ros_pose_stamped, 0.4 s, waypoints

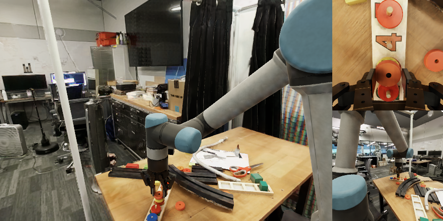R 472 205 60, 0 0 -100, -83 -56 0, 33. Camera 31 547 524, 73 -64 -25, -66 -75 -2
pose: {position: {x: 0.4721, y: 0.2051, z: 0.0605}, orientation: {x: 0.882, y: -0.471, z: -0.002, w: 0.001}}
gripper: {position: 0.0333}

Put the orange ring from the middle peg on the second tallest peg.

pose: {position: {x: 0.4725, y: 0.2053, z: 0.0827}, orientation: {x: 0.882, y: -0.471, z: -0.001, w: 0.000}}
gripper: {position: 0.0000}
